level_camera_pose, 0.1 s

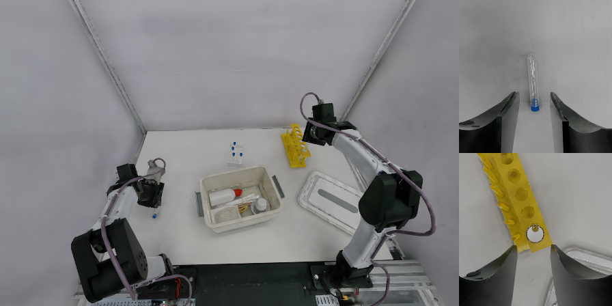R 351 613 574, 23 68 70, 95 0 -31, 33. L -322 736 349, 11 87 48, 97 2 -25, 31. Camera 802, -1 77 63, 100 2 0
R588653394523568570595500469033 L420684337511587548597502475031

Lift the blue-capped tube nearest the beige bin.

R588653394523568570595500469034 L419685337511587548597500478030
